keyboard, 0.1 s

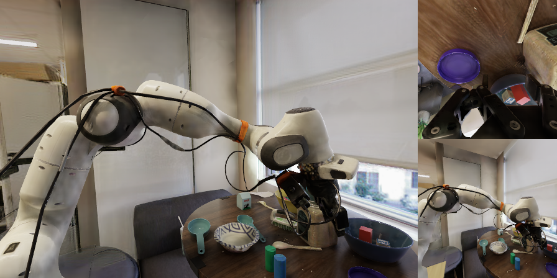R 344 293 548, 35 93 13, 5 -15 99, 58. Camera 407, 0 8 100, 100 2 0

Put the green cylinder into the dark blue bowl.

> a14 f1 s2 k1 e4 j1 x1
